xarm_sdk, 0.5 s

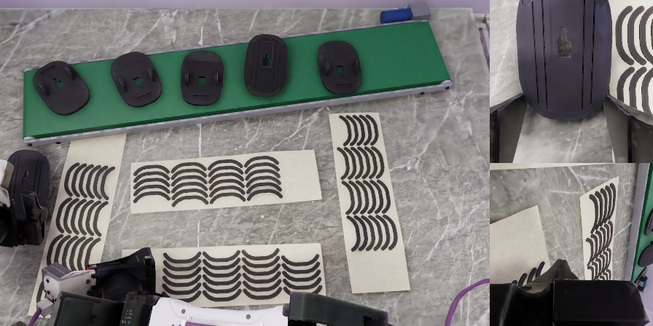R 177 153 55, 69 28 -66, 70 -4 71, 0. L 257 381 29, 81 -6 -58, -8 -100 -1, 79. Camera 2 -5 863, 39 -1 -92, 3 -100 2
right.set_servo_cartesian([177.1, 153.0, 54.7, 133.0, -12.8, 100.0])
right.set_gripper_position(0)
left.set_servo_cartesian([257.3, 380.9, 28.8, -178.9, -54.5, -5.5])
left.set_gripper_position(777)

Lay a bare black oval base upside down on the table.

right.set_servo_cartesian([177.2, 153.0, 54.8, 133.0, -12.8, 100.0])
left.set_servo_cartesian([250.4, 377.2, 9.6, -183.3, -50.5, -2.0])
left.set_gripper_position(657)
